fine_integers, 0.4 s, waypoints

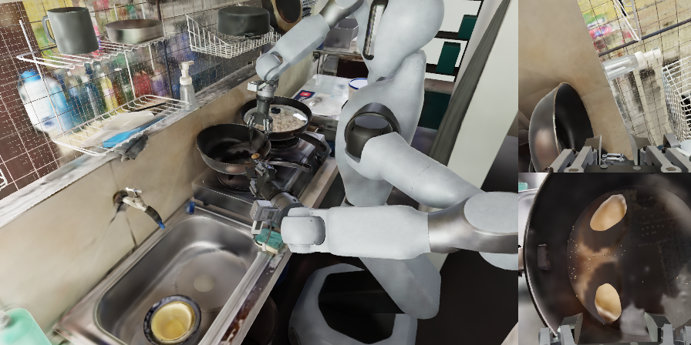R 443 -50 353, 2 32 -95, 99 -13 -2, 63. L 299 271 487, 79 -61 1, -22 -27 94, 30. Camera -82 953 998, 37 -73 -57, -89 -46 0
44258,-5008,35278,-21779,-19009,-3425,6325,29920,27128,48654,15901,4529,9833,2957

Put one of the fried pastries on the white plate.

44512,-2523,32705,-22520,-17916,-3363,6394,29912,27113,48649,15905,4514,9822,3098
